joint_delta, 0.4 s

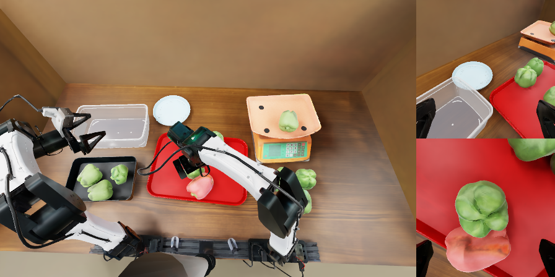R joints 48 110 94 -64 4 16, 271 43 136, 14 8 -99, 53 -85 1, 95. L joints 48 101 90 -82 73 93, 338 369 289, 68 -67 -29, -70 -72 3, 93. Camera -4 -12 845, 48 2 -88, 3 -100 0

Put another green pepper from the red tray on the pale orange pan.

R498549527505492498501 L500500500500500500501
